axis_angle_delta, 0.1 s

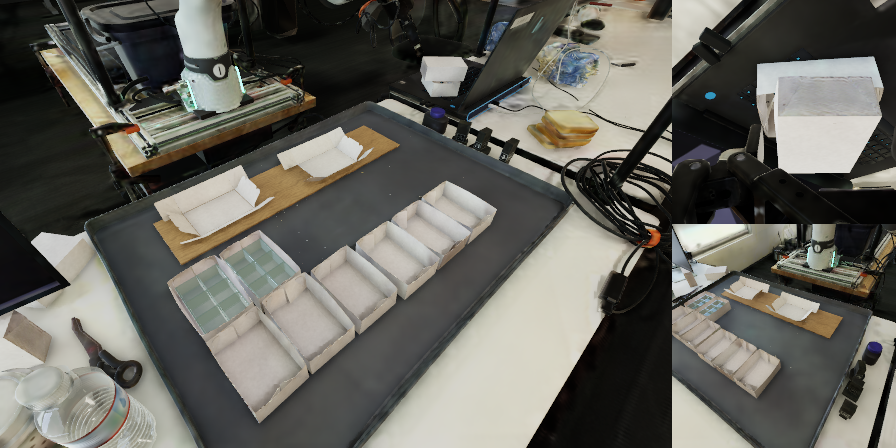R 305 515 137, 37 40 -83, -73 68 0, 84. Camera 919 -362 469, -52 47 -72, 66 75 1

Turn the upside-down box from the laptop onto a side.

position: 0.1 0.8 0.3; rotation: 0.65 -0.64 0.41 1.5; gripper: 8.5
